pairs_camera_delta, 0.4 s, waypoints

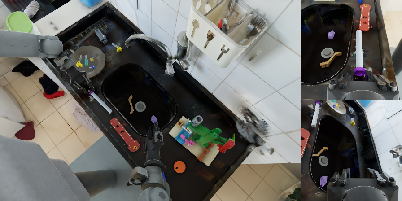R 9 112 771, -1 -66 75, 54 -64 -55, 43. L -316 -42 967, 49 70 52, -70 67 -25, 27. Camera 1080, 0 -34 -94

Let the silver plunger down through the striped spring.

R: position x=+0 y=+0 z=+0 grip=+1 | L: position x=+97 y=+4 z=-98 rotation rx=+18.9 ry=+13.4 rz=+15.3 grip=-27
